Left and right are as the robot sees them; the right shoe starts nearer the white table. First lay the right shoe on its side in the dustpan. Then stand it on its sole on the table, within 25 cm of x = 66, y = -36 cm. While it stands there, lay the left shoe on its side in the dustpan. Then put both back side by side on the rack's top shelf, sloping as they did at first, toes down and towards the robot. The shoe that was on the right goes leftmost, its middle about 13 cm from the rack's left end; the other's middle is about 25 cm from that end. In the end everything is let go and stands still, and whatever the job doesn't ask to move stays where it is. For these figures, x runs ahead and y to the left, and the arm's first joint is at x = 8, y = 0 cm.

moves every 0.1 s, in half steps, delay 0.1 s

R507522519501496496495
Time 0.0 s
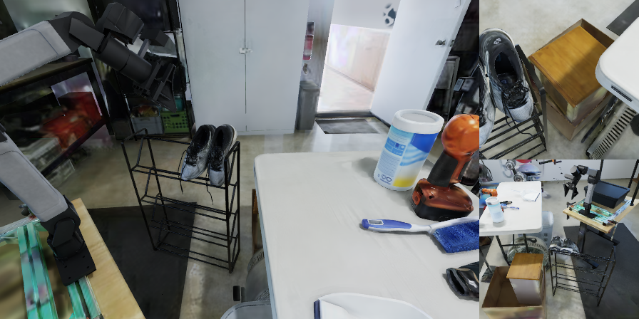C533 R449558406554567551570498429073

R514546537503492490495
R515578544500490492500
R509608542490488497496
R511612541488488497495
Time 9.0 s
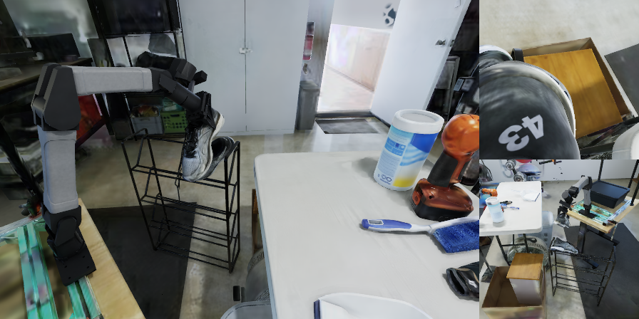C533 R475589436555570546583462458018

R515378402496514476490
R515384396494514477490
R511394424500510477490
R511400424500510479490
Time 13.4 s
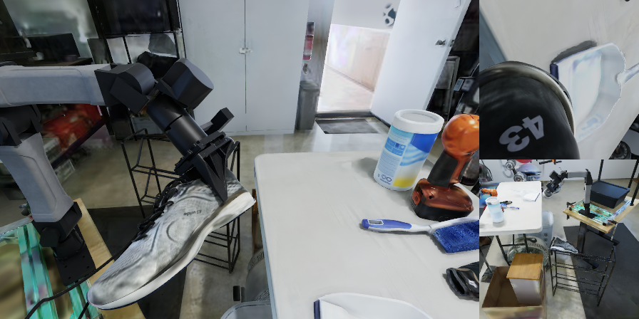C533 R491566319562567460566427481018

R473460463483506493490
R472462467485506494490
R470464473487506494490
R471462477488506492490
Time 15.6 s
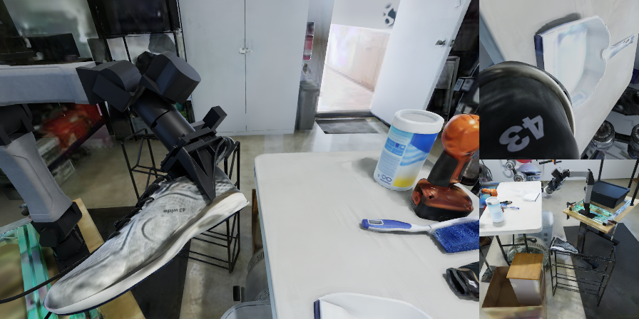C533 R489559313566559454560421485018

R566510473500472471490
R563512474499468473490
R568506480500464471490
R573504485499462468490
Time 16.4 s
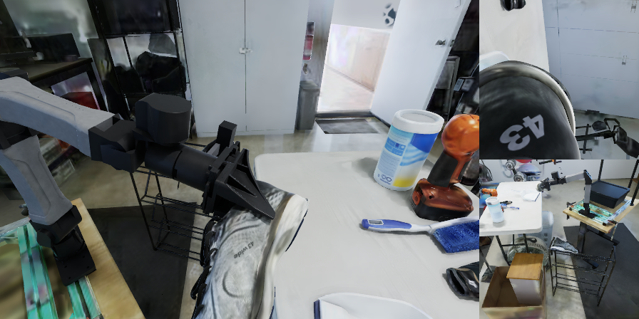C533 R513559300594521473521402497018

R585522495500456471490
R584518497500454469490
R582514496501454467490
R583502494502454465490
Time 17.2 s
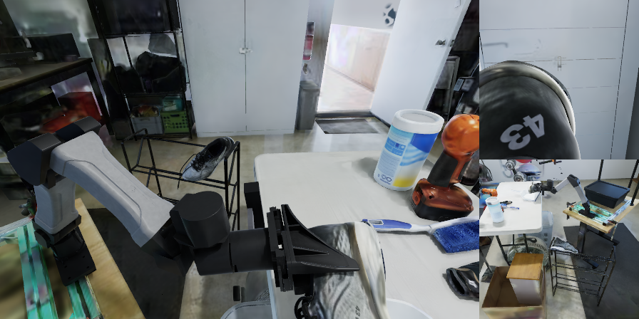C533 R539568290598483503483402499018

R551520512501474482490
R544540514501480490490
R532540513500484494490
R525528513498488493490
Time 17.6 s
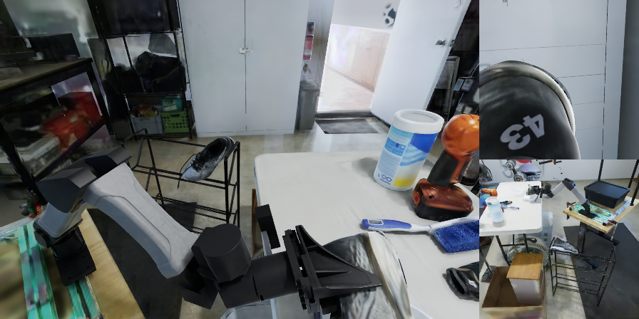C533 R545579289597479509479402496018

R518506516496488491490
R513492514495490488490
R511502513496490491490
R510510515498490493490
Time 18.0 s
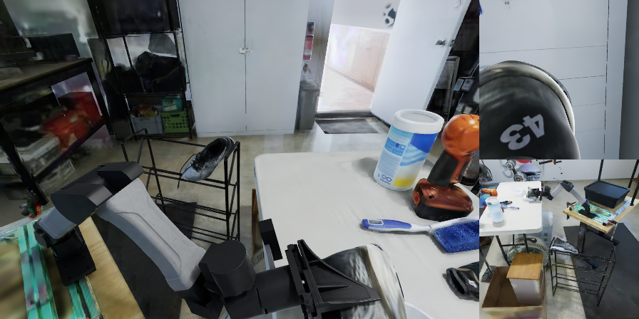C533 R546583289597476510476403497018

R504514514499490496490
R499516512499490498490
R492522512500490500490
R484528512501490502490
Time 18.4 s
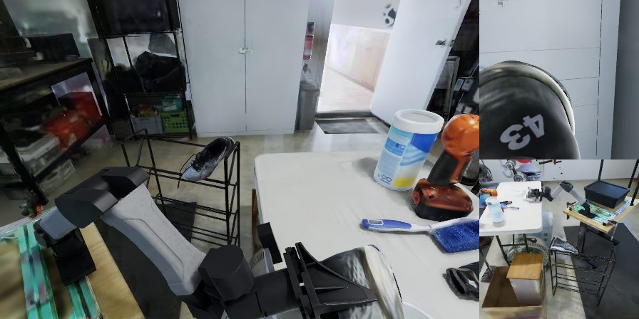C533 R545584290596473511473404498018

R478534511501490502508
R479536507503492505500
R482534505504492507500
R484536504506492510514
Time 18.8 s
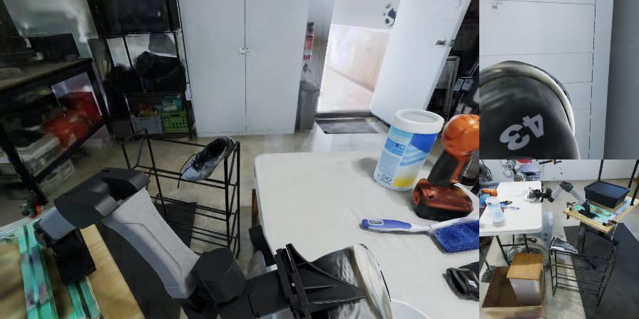C533 R542585291595470512470405500019

R485538502505492512500
R485534502505492512496
R484516504504492507488
R484512506504492507494
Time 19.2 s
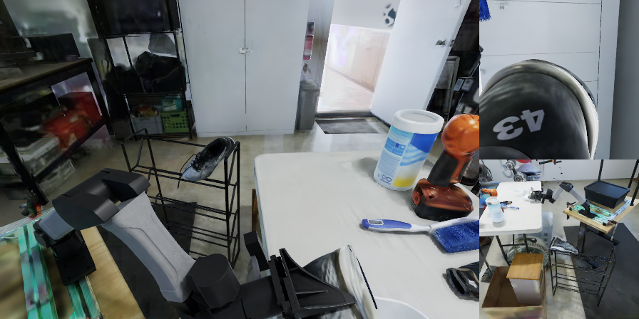C533 R540588290595473512472404499026

R488518505504492507504
R493516504504492507500
R495516503504492507500
R496512505504492507500
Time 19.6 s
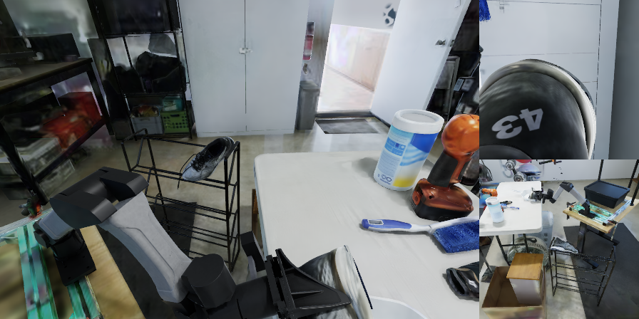C533 R539589290596473513473404499030

R498512506504492507500
R498512506505492505500
R499510504505494505507
R499508502505496505507
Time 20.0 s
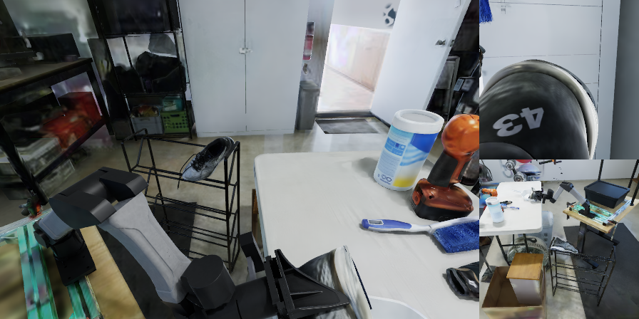C533 R538590290596474514474403499032

R499506502505496504500
hold
hold
hold
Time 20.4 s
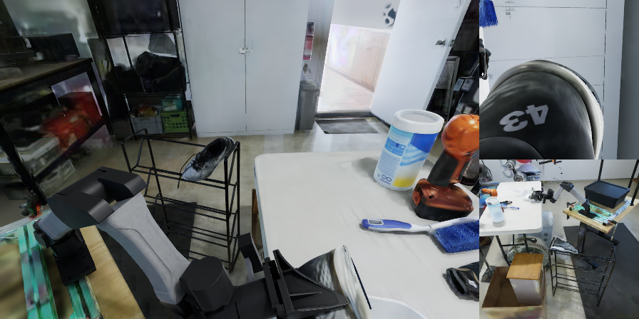C533 R538591291596476515476403497037

R499498502500500500507
R499498502500500500507
hold
R502490501
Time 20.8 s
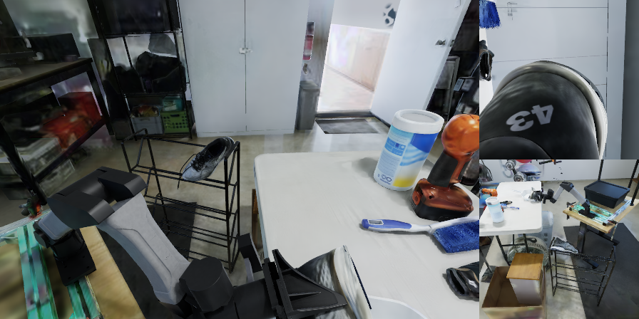C533 R538592291596476515477403496044

R502490501
R502490501
R502492501
R502492501
R502492501
R502492501
R502492501
R502492501
R502492501
R502492501
R502492501
R502492501
R502492501
R500494500
hold
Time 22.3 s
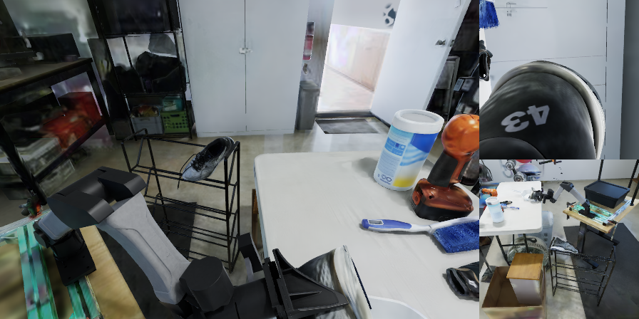C533 R538591291596476515476403496044

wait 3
R492502500
R486502498
R476508497
R466520497
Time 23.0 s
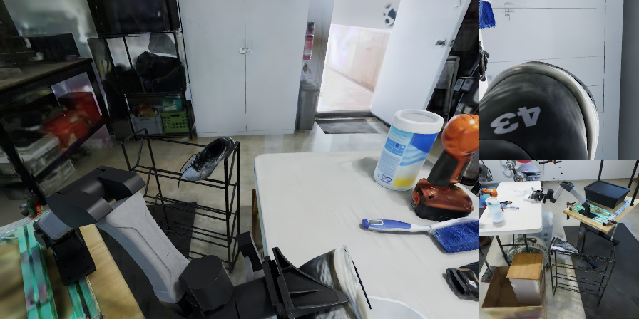C533 R538588291595474516474403497044

R460536495502502507506
R458544494504502509506
R469536498502500507500
R470532496503500505500
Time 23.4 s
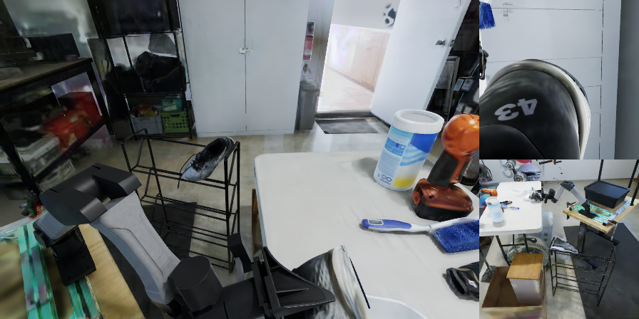C533 R533590291595475516475403498050

R470532496503500505500
R470538496504500507500
R476534497504502507500
R478532498504502507505
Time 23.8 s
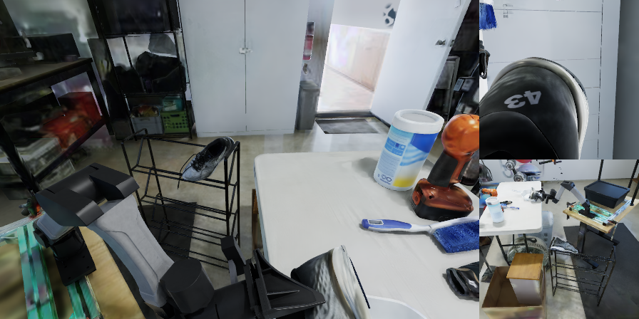C533 R530591290596475516475403498050

R475530499505500505505
R472530496503500505500
R473534494504502507500
R478532496504502507500
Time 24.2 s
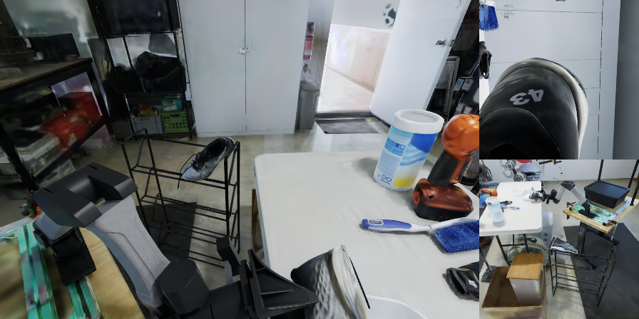C533 R528592290596475516475403498055

R484528498505500505500
R486524498505500505500
R486524498505500505500
R486526498505502505500
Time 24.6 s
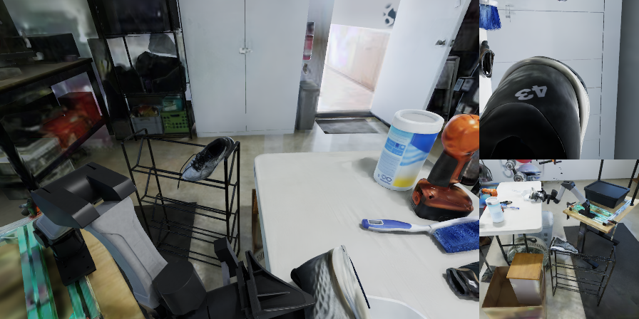C533 R527592291595475516475403498055

R487526496505502505500
R491524495505502505500
R495514496
R496510499
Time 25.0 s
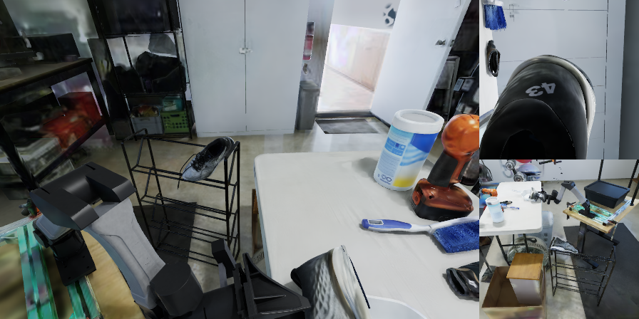C533 R526595290596477515477403497055

R500506500
R500504500
R501504498
R501504498
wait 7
R507498498500500500500
R513494497499502498500
R519490497
R526484495497502495500
R532480490498504493500
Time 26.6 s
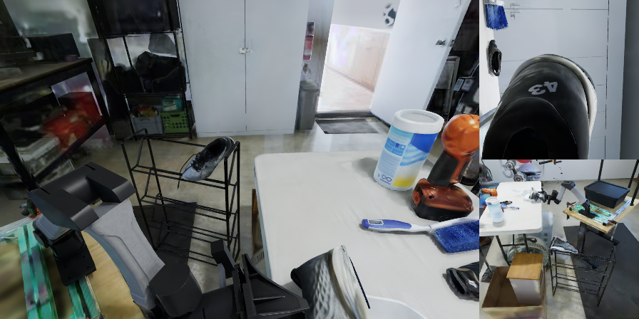C533 R526595290596477515478403497054

R534478491496504491500
R527490499496502493500
R522506504
R519518505
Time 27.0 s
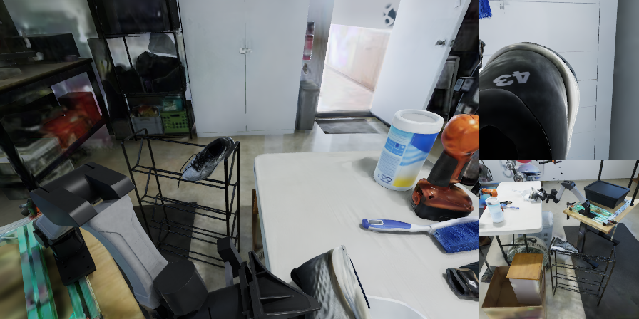C533 R528590288596473512473404498054

R517520505
R517518505
R513518506
R509510505
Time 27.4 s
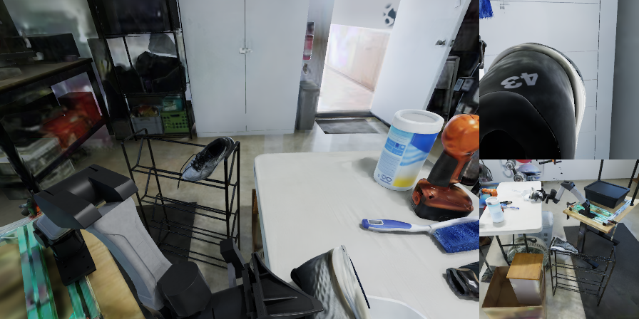C533 R530592288596474513474404498054

R503502503
hold
hold
hold
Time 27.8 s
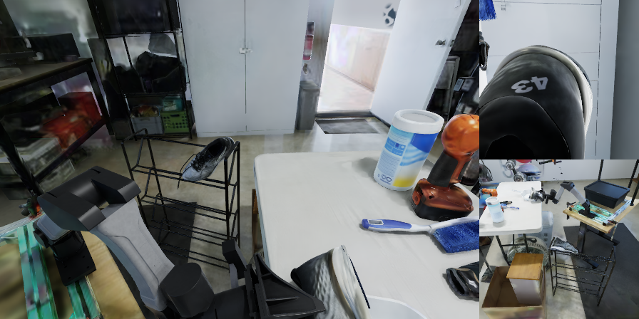C533 R530592288596474513473404499054

R508482500
R515466500
R518460501500500500492
R518454503499500498492
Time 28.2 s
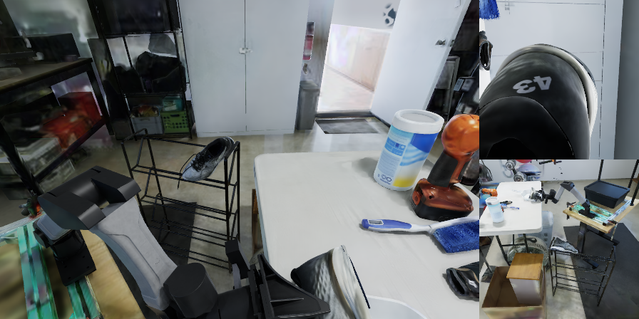C533 R533593288596476513477403498050

R516448502497500495490
R516440500496500491500
R515442498496502491490
R515448498498502493500
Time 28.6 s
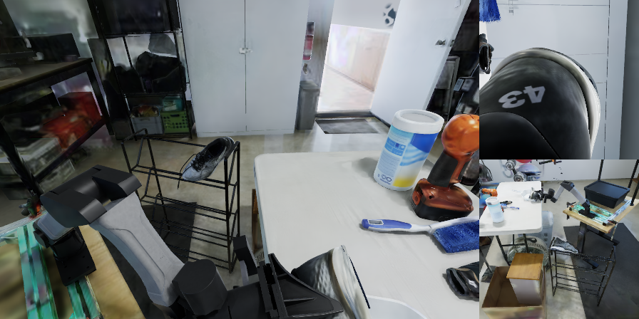C533 R537589288596476514477403498038

R509460498497502495487
R502458501496502493493
R498462499496502491495
R496466499496502493500
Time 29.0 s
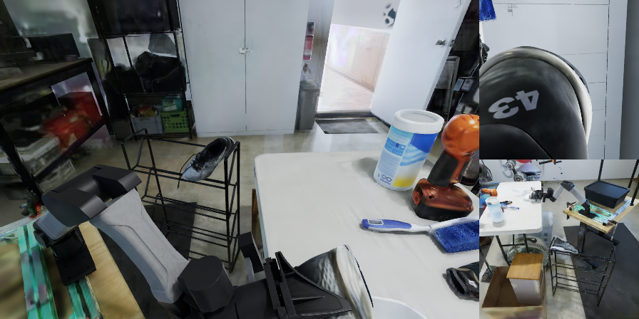C533 R538589288596477514477403497026

R496468499498502493500
R496466499496502493500
R496468499496500493492
R496468499498500493492
R496472501497500495494
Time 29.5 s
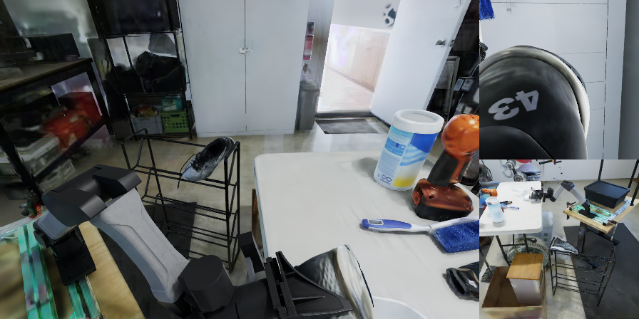C533 R538587288596476513476403498022

R496478501
R496478501
R496480501
R496480501499500498489
R496478501
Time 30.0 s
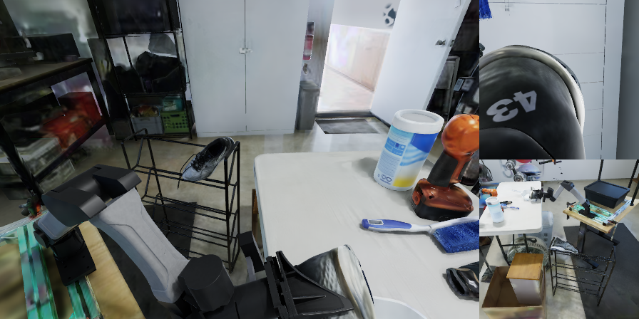C533 R538587288596476513476403498021

R496480501499500498480
R498486499499500498481
R498480501499500498482
R498472501499500498482
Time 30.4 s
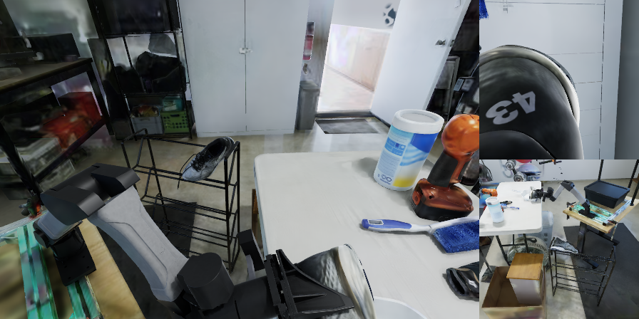C533 R538586288596475513476403498018

R494444500
R489416501
R483388501498500493490
R479374502494500490490
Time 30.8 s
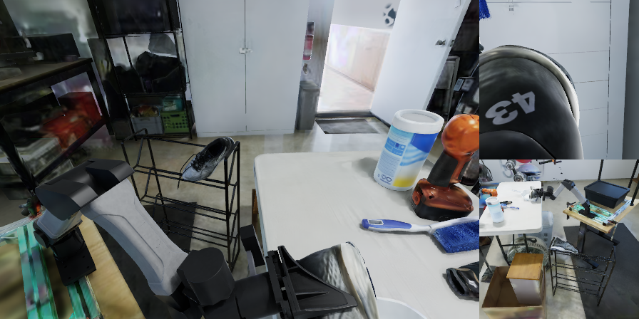C533 R538580288597478513479402496018

R478374504494500490490
R480386505496500493490
R482392503497500495490
R483388501496498493490
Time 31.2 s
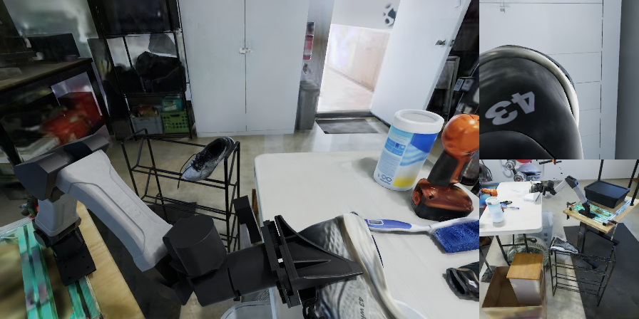C533 R536566289597479513479402496018

R483386510493498494490
R480384519491498495490
R477404545488496507490
R477422568484494514490
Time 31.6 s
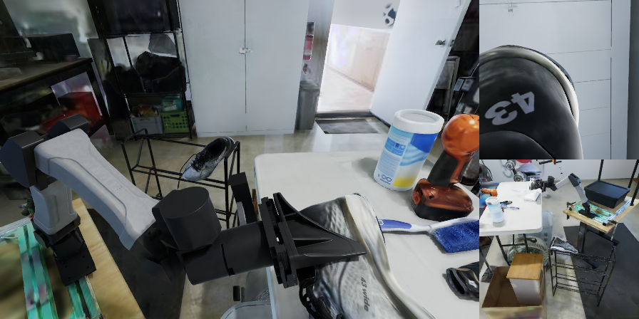C533 R534557290598486512487401493018

R478442587481492517490
R482462601478490521490
R485480583479492517490
R486498573479496521490
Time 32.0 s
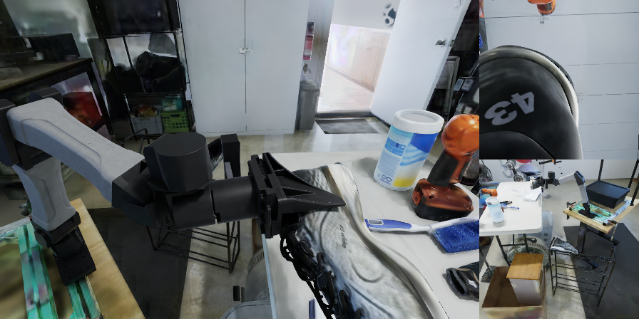C533 R532552306598502520502400498018

R487510569482498526490
R488506557483500522490
R490488566481498517490
R489476570480496519490
